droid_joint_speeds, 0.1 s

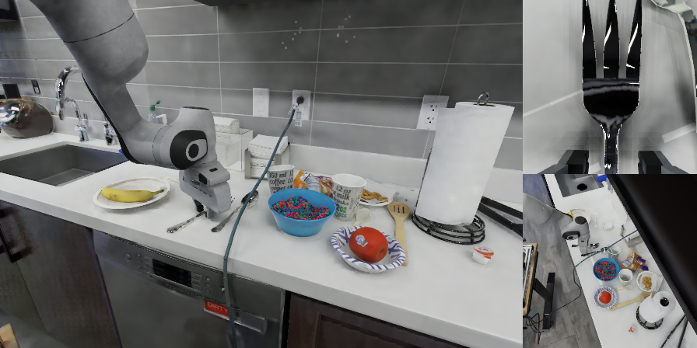R joints 19 25 -2 -125 1 151 66, 535 160 18, 0 0 -100, -10 -100 0, 34. Camera 137 -371 400, 72 58 -38, 64 -77 1

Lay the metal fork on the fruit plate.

[0.00, 0.05, 0.00, 0.01, 0.00, 0.03, 0.00, 0.53]
